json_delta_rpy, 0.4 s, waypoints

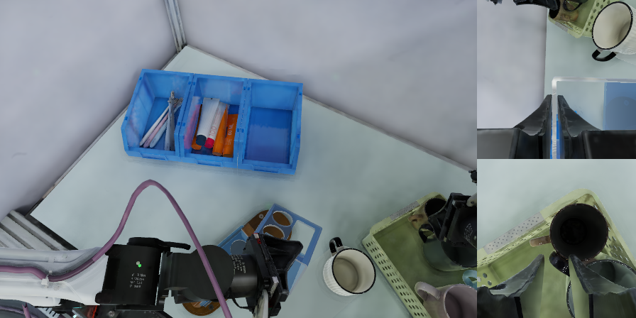R 522 -297 122, 62 36 -70, 46 -89 -4, 24. L 268 -55 264, 57 -75 -33, -55 -5 -83, 4. Camera 149 -28 770, 38 24 -89, 52 -86 -2

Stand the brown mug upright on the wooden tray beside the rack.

{"right": {"position": {"x": 11.8, "y": 5.5, "z": 9.9}, "rotation": {"roll": 0.2, "pitch": -3.2, "yaw": 1.4}, "grip": 0.28}, "left": {"position": {"x": -71.2, "y": -63.4, "z": -11.2}, "rotation": {"roll": 2.1, "pitch": -26.8, "yaw": 0.2}, "grip": 0.00}}
